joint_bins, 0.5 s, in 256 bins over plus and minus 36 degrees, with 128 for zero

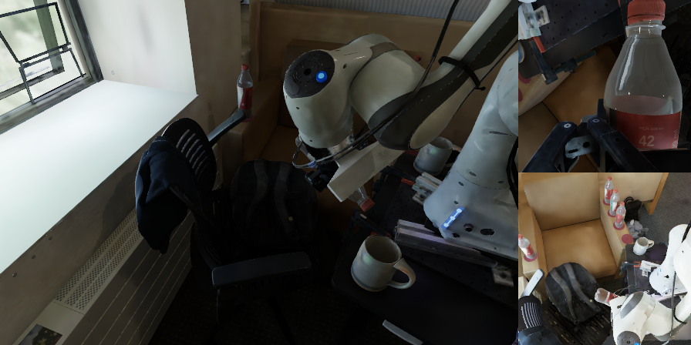R joints 4 -8 42 -153 -14 120 79, 250 160 146, -9 -53 -85, 41 75 -51, 63. Camera 119 683 588, 43 -63 -65, -82 -57 1

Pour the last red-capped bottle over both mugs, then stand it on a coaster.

141 129 146 133 143 125 132 64
